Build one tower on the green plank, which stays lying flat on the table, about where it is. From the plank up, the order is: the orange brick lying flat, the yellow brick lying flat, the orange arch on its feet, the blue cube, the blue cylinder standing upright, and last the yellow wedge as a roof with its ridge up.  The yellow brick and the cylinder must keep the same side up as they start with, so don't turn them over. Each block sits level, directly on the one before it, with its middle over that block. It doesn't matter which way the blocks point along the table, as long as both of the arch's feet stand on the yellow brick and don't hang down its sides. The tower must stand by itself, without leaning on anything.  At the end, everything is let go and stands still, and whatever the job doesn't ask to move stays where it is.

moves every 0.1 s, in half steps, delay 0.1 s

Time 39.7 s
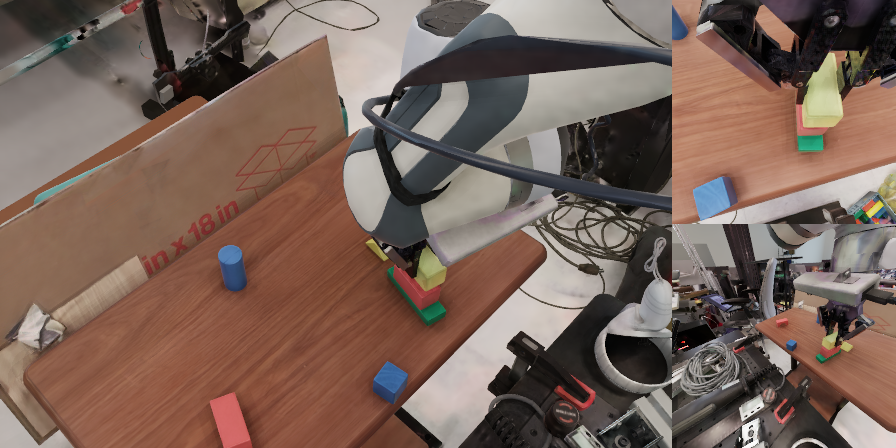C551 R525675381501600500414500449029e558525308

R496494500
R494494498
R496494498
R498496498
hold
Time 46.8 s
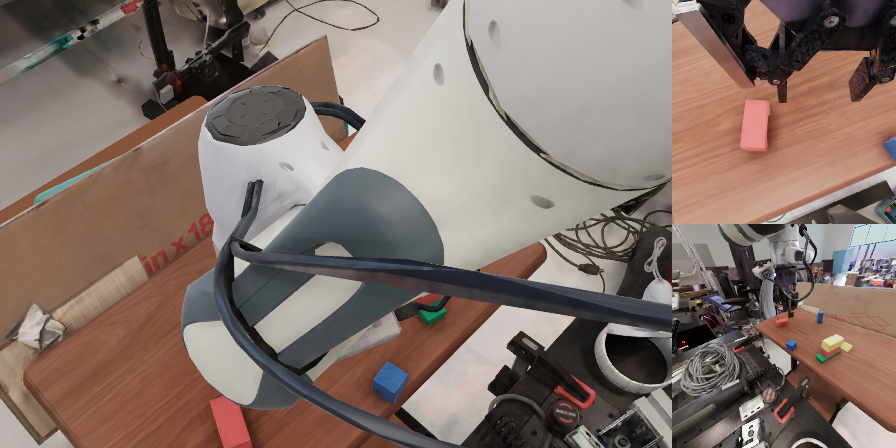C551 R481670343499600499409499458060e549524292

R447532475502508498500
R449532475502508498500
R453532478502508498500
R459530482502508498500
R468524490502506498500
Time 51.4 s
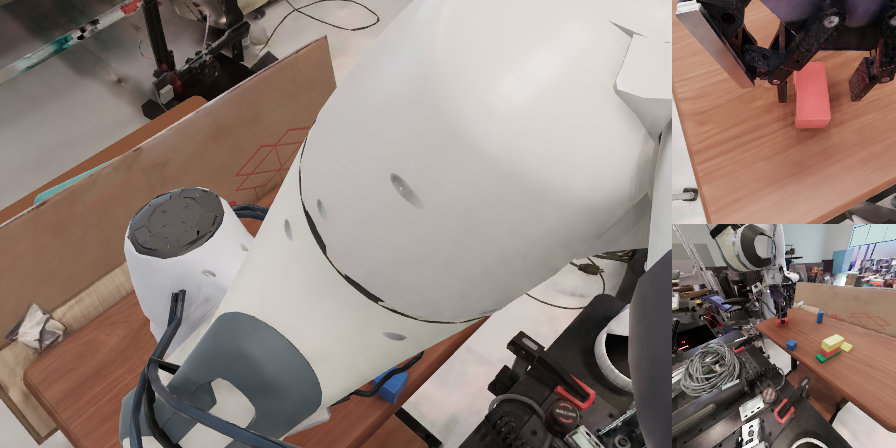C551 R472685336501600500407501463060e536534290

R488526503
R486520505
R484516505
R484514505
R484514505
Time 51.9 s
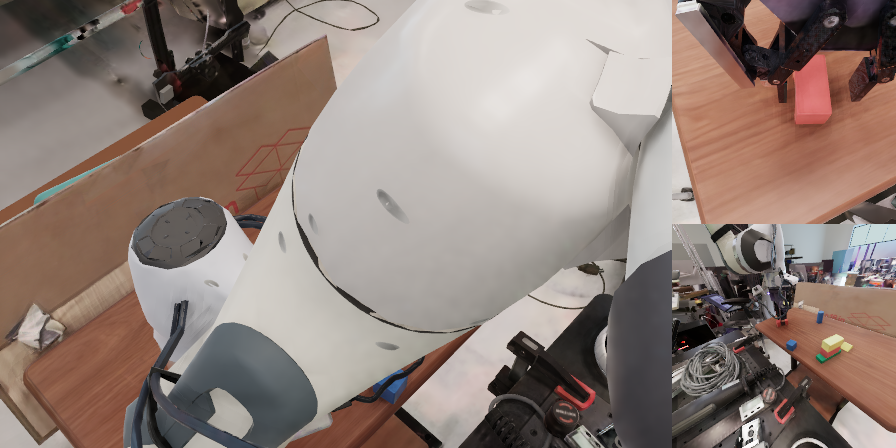C551 R472686336500600501407501463060e535535291

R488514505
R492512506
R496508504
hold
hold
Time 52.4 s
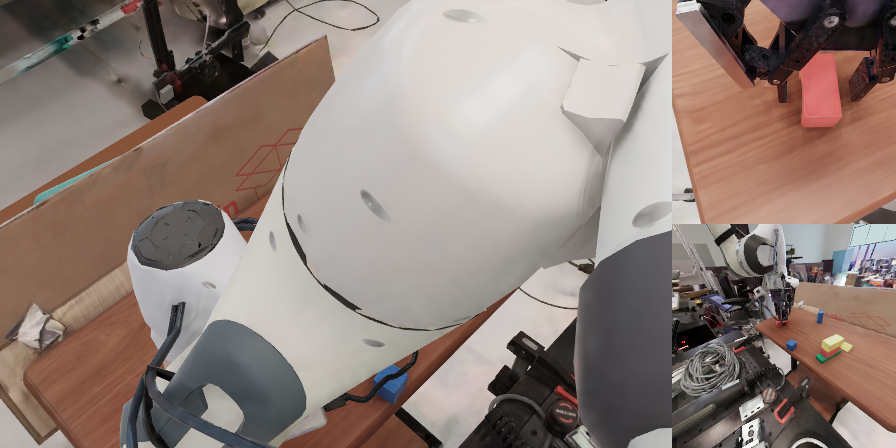C551 R470688337500600500407500462060e534537292

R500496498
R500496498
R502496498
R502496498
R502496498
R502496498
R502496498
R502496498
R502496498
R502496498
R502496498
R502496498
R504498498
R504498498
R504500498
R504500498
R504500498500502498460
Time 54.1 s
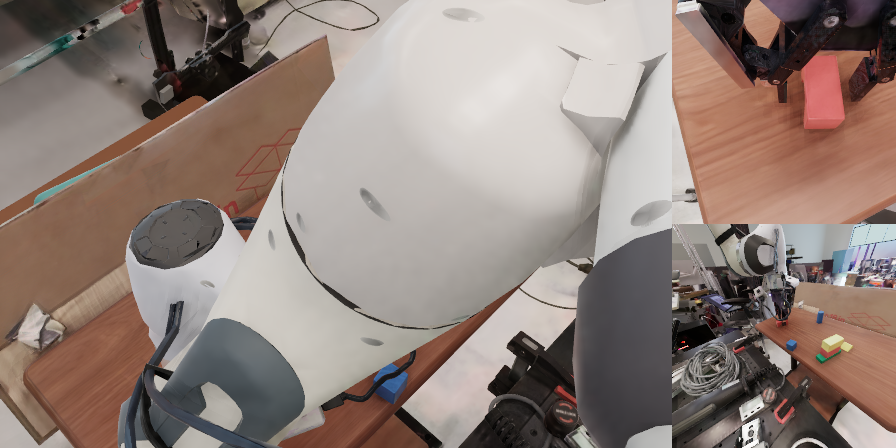C551 R470688337499600500407499462059e534537292

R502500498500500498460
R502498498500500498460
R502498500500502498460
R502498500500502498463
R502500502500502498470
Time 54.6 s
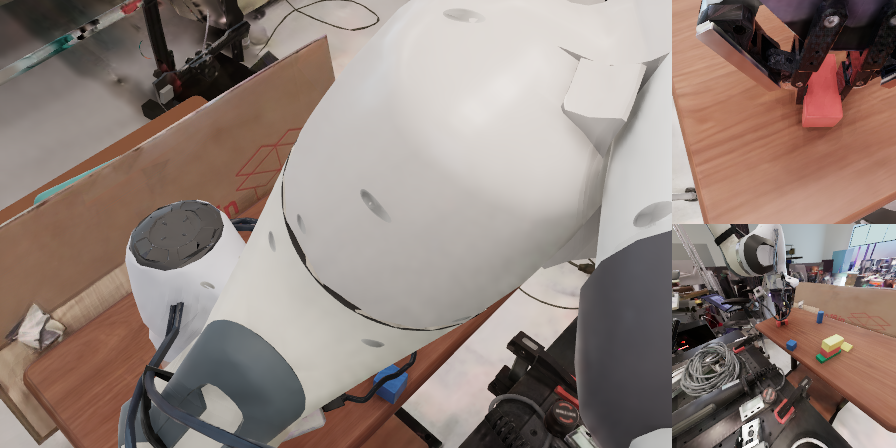C551 R470688336500600500407500462030e534537292

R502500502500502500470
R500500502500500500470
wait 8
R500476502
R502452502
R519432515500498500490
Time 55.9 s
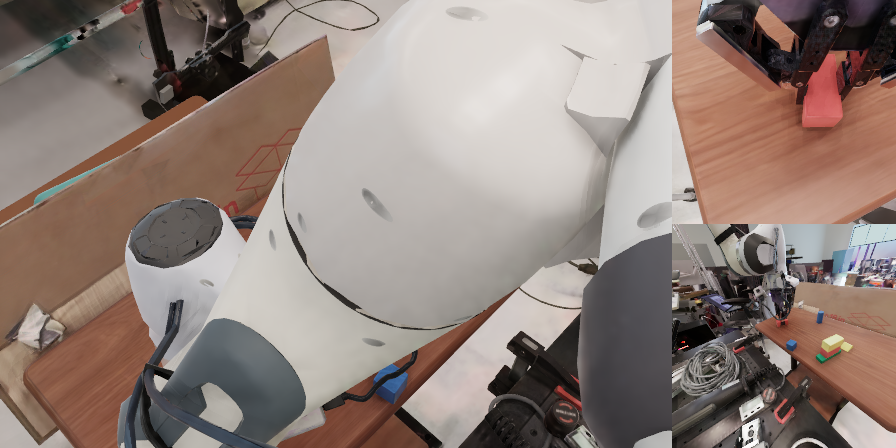C551 R470686337500600500407500463030e536535292

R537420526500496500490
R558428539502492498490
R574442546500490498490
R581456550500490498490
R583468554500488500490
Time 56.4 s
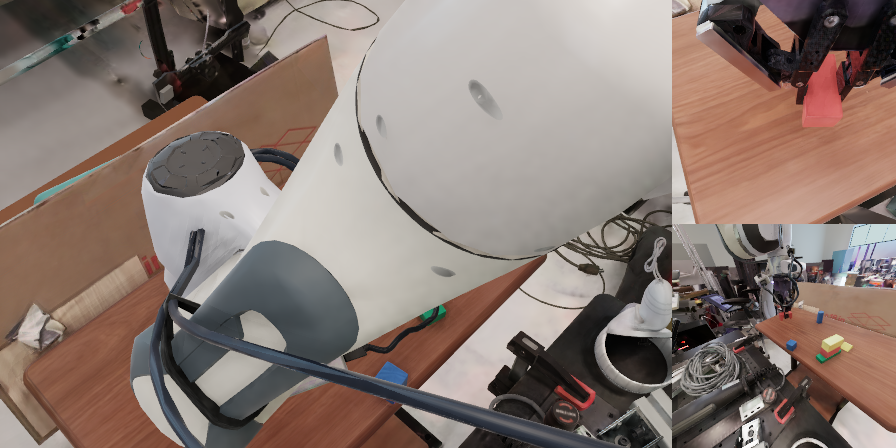C551 R479674345500600500408500462030e544528292

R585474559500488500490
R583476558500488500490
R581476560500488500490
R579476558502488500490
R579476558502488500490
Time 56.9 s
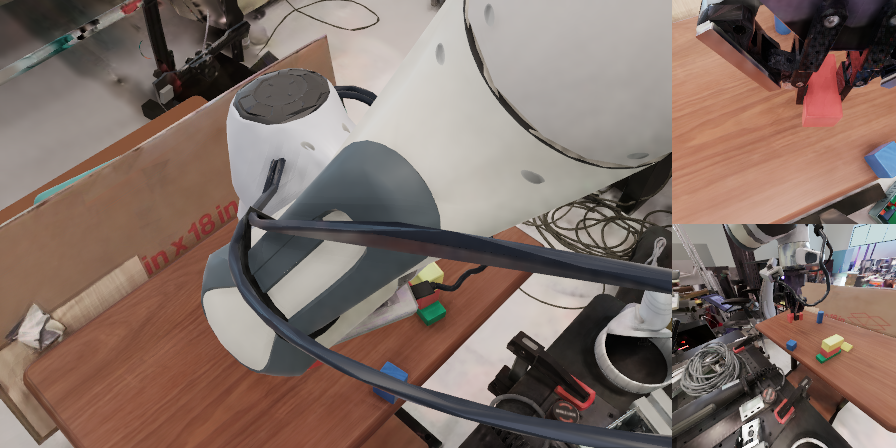C551 R493670356500600500409500459030e551524295

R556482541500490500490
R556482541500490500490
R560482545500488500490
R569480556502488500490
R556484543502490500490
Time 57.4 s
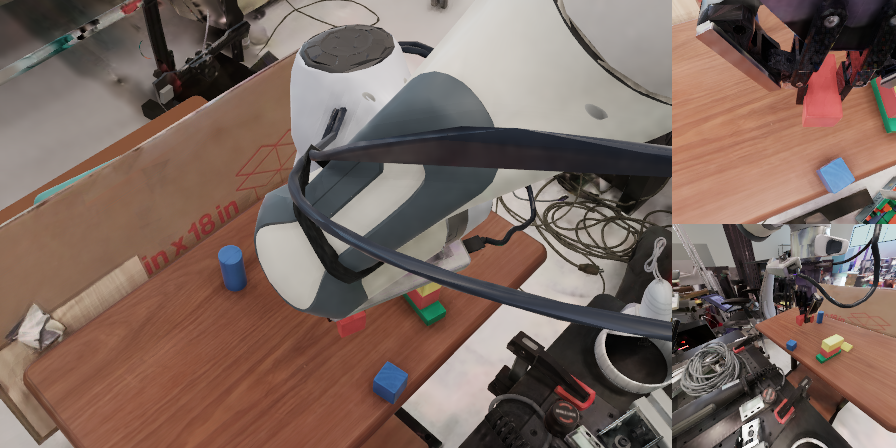C551 R504667364500600500410500456030e557521298

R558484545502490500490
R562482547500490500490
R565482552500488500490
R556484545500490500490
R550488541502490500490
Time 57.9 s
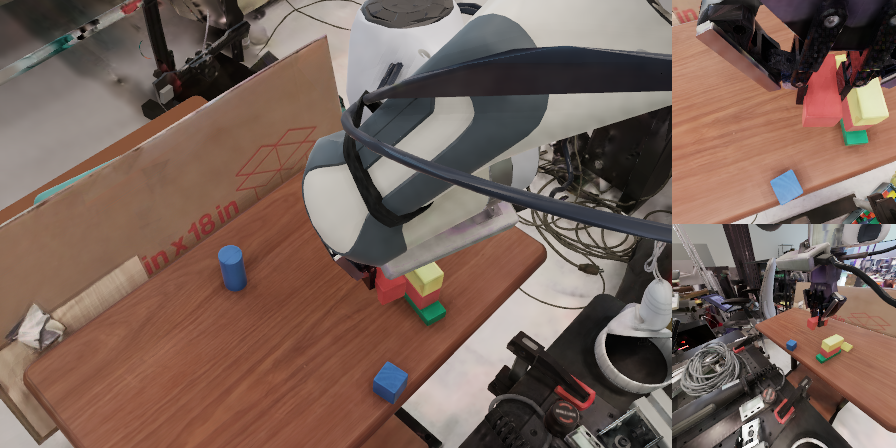C551 R516664374500600499411499454030e561520300

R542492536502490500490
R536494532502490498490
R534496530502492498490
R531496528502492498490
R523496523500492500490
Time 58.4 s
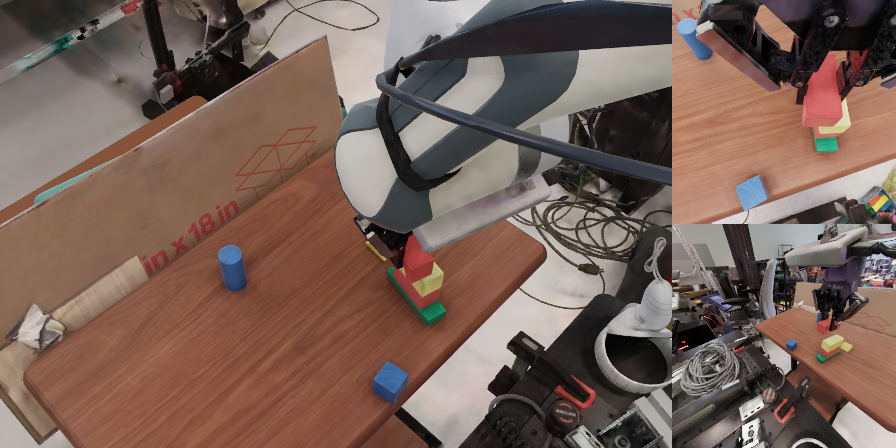C551 R521664378500600500412500452030e563520302

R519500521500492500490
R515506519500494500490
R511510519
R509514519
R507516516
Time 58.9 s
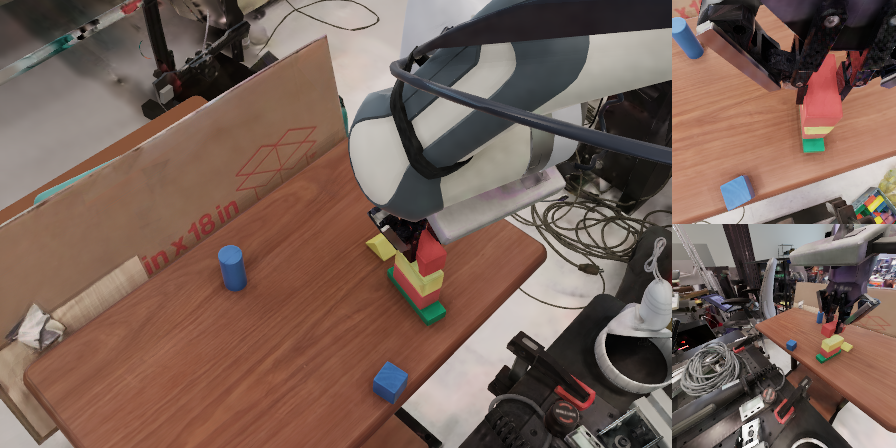C551 R524664380500600499413500451030e564520303

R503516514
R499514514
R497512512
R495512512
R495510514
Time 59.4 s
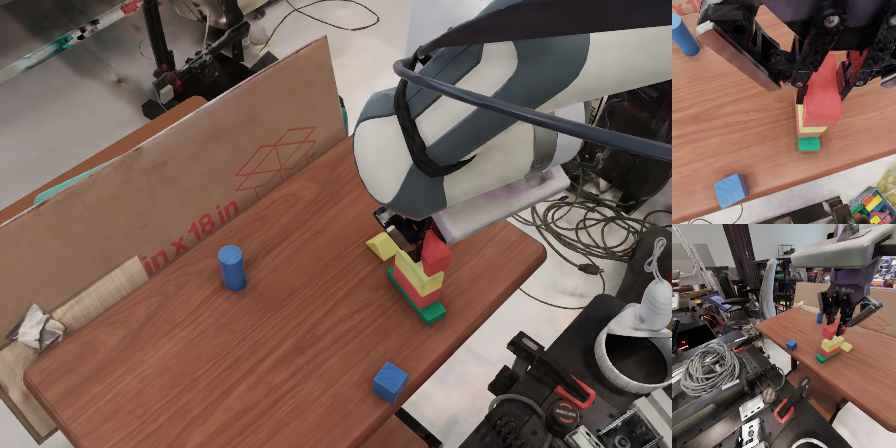C551 R525665380500600499413500450030e564520303

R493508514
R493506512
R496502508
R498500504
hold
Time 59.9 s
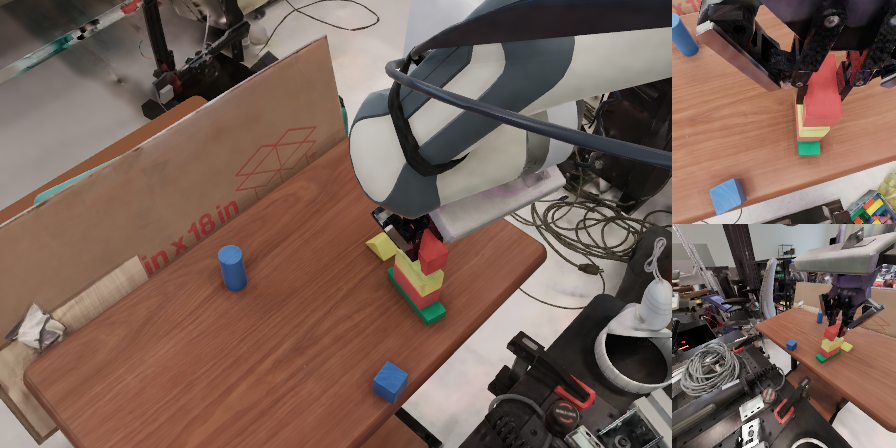C551 R525666382500600500414500449030e563521305

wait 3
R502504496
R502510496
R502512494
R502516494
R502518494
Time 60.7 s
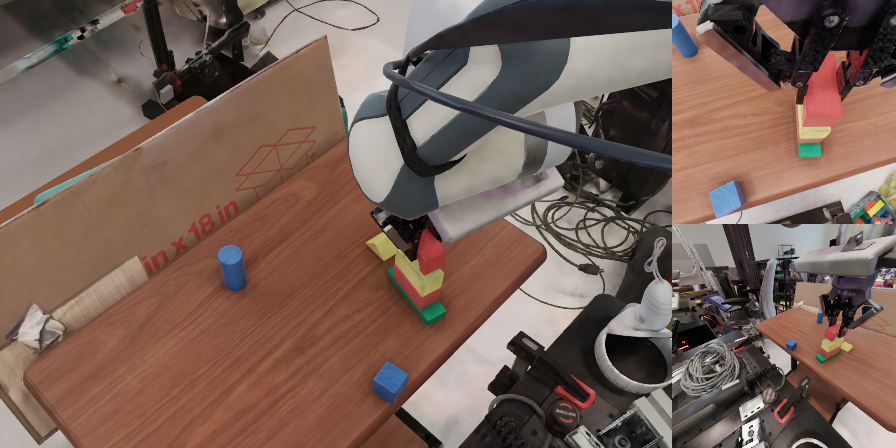C551 R524667382500600500414500450030e562522305

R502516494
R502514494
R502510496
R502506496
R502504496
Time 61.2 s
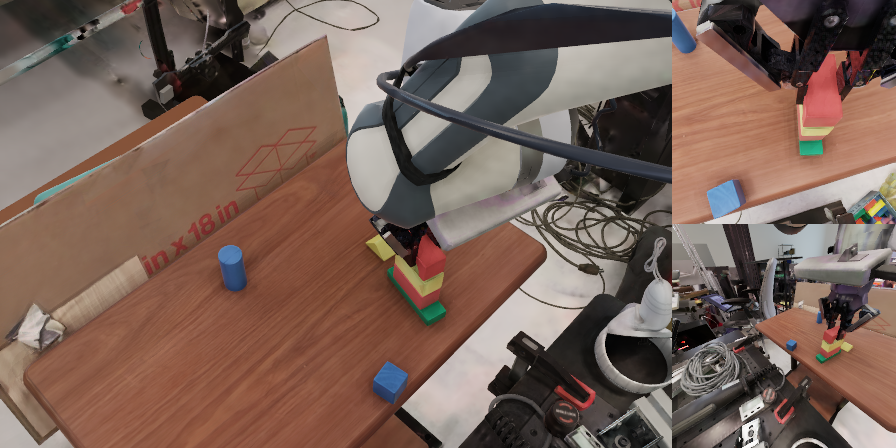C551 R525669381500600500414500450030e561522306

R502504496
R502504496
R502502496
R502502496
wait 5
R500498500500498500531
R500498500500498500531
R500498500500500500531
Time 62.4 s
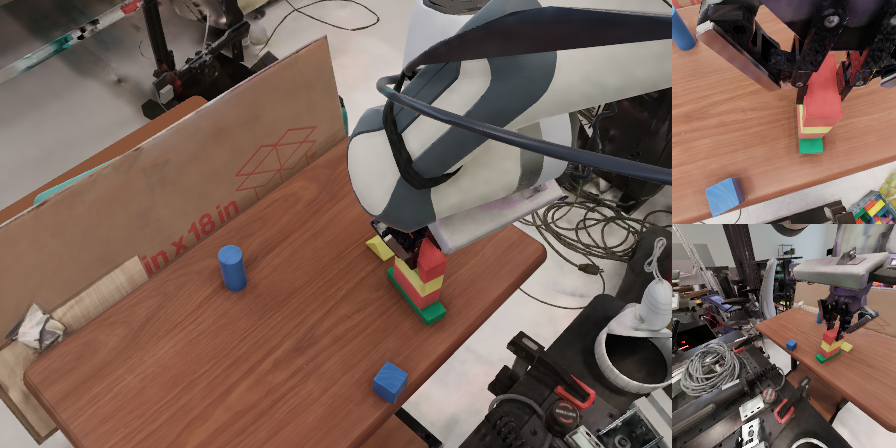C551 R525670381500600500414500449043e561522306

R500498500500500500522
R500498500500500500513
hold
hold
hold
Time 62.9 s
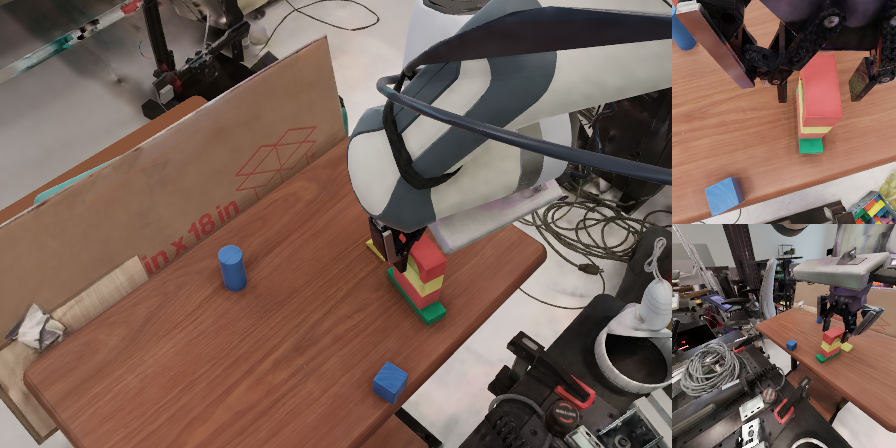C551 R525670381500600500414500449060e562522305

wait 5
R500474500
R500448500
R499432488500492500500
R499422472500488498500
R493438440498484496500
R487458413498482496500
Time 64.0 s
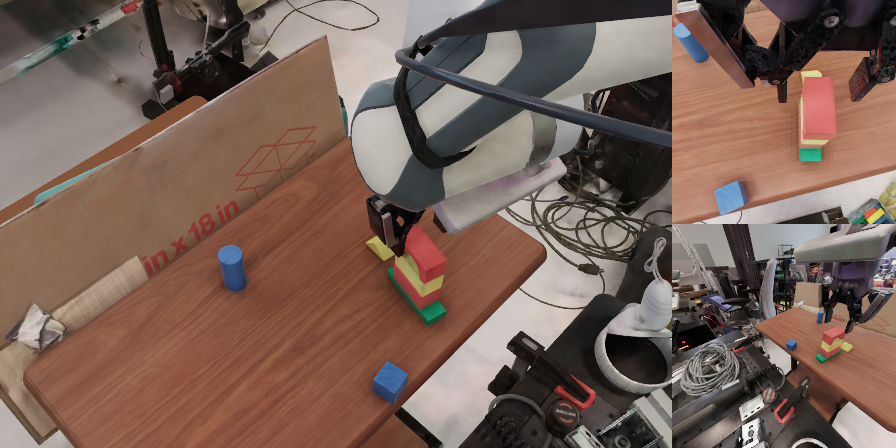C551 R523660381498600501417499444060e566518302

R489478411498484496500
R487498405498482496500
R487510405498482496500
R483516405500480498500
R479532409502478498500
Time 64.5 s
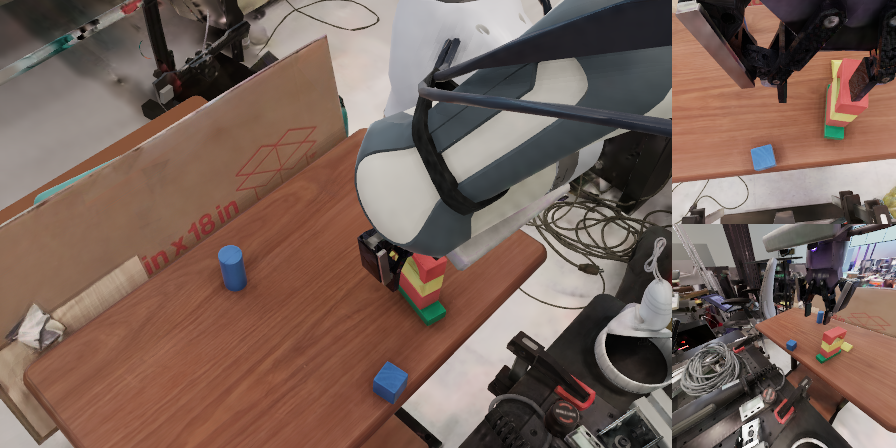C551 R519659364499600499425499434060e571515295

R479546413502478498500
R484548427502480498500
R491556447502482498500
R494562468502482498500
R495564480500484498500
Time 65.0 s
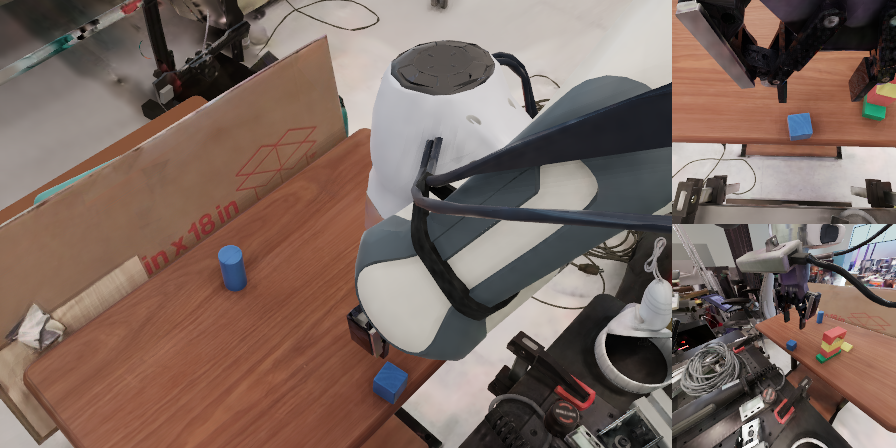C551 R516666351499600500434499425060e569515294

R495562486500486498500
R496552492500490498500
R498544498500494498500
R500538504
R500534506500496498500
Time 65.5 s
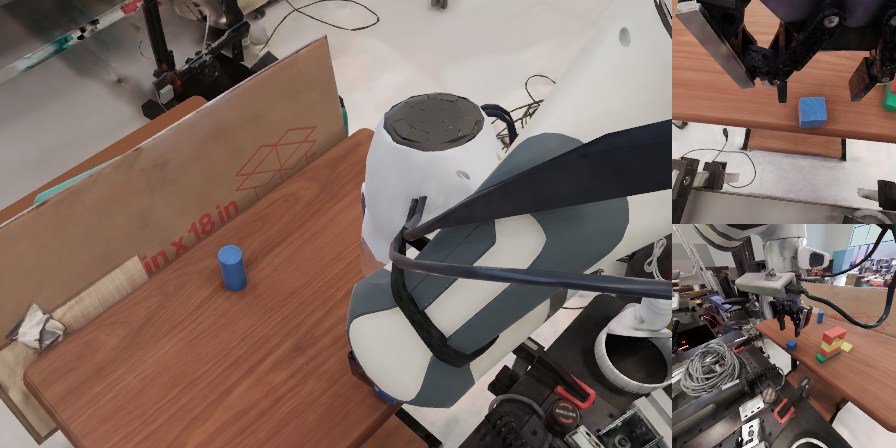C551 R515673348499600500439500421060e563517296

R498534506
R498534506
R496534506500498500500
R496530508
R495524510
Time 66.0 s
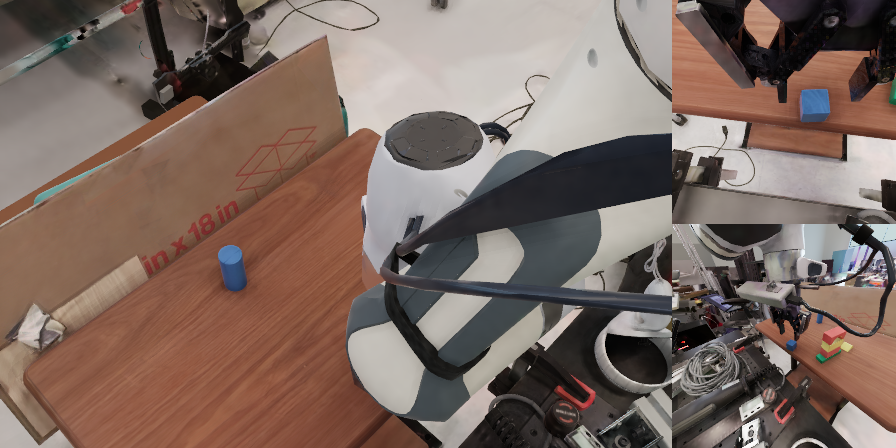C551 R516677348499600500441500419060e561519298

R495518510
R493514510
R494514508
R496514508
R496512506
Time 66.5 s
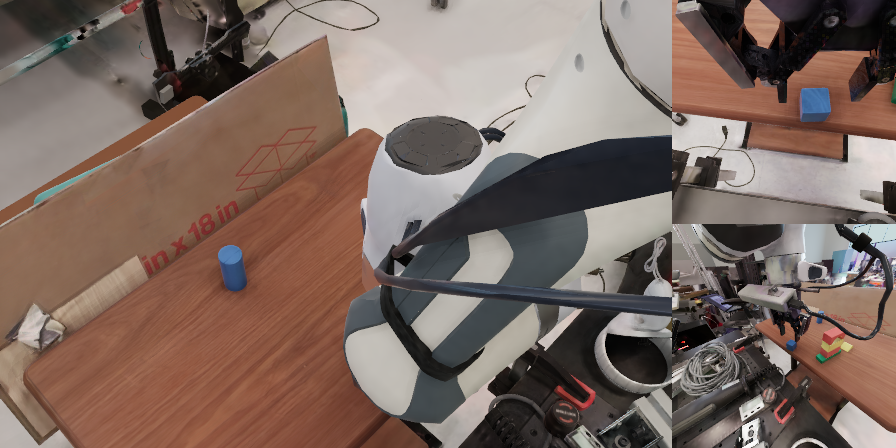C551 R515678348499600500441500419060e560520298

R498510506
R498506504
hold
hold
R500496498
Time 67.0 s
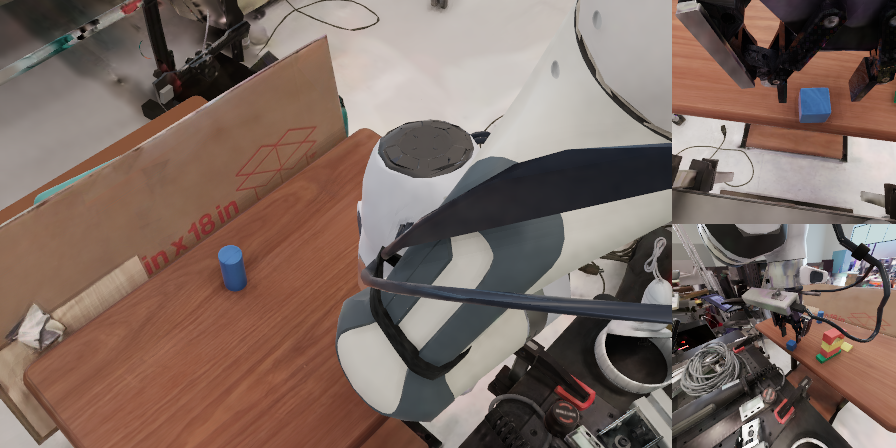C551 R515680349500600500441500419060e558521299

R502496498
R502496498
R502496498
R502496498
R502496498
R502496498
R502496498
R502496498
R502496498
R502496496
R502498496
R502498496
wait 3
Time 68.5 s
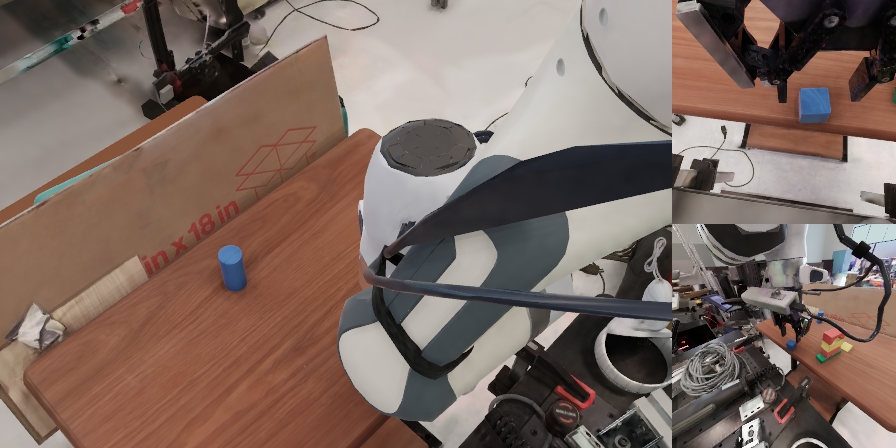C551 R515679349500600500441500419060e558521300

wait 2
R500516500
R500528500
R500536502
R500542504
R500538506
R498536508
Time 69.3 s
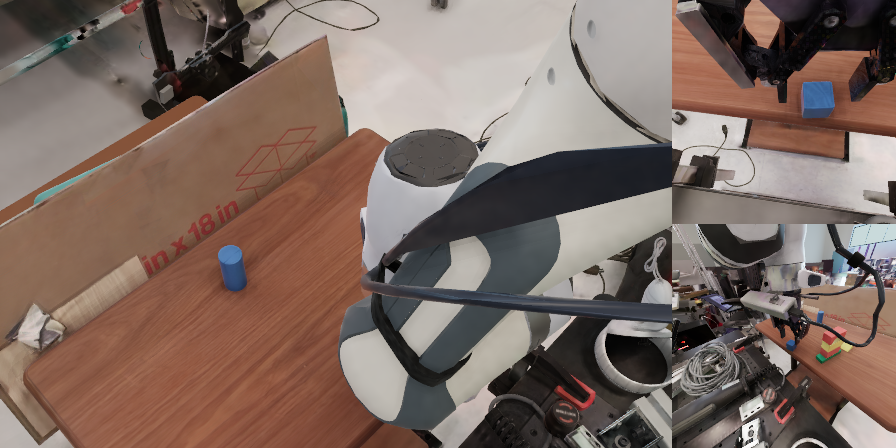C551 R516682348499600500441500419060e557522301

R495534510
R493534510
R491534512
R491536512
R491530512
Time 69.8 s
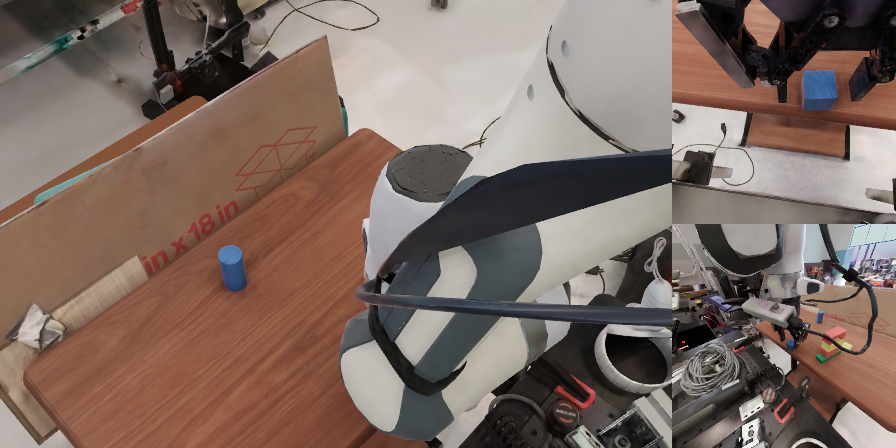C551 R516685348499600500441500419060e555524302

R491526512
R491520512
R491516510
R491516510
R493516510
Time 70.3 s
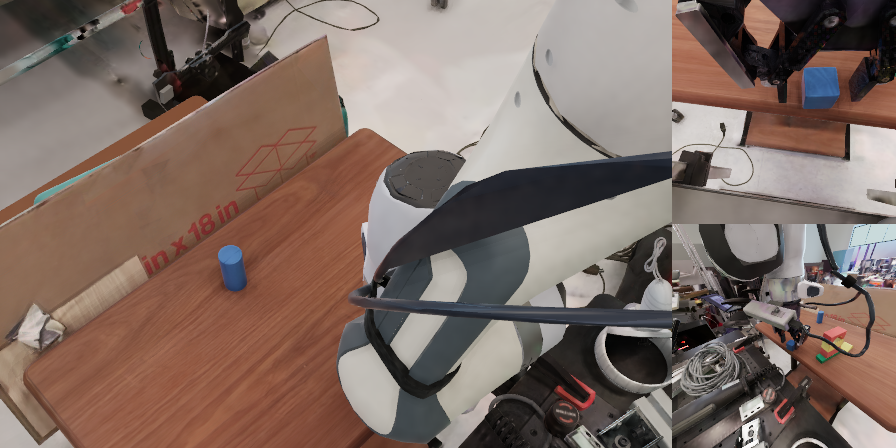C551 R516687348499600500441500419060e554525304

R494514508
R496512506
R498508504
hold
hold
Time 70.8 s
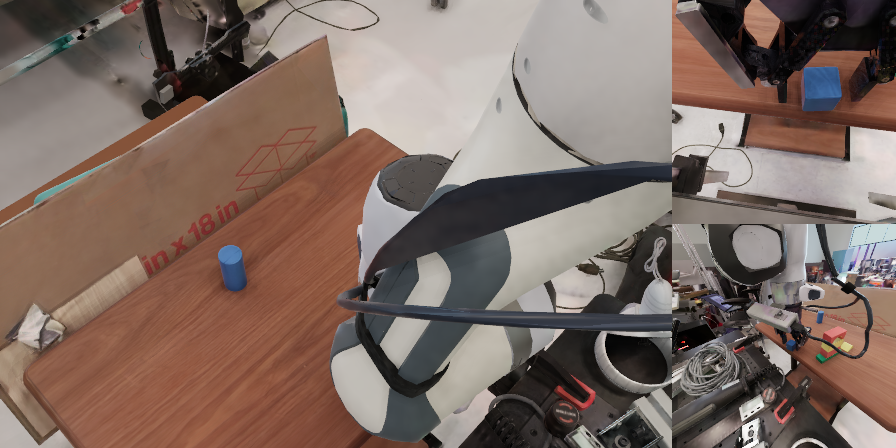C551 R515689349500600500441500419060e552527305

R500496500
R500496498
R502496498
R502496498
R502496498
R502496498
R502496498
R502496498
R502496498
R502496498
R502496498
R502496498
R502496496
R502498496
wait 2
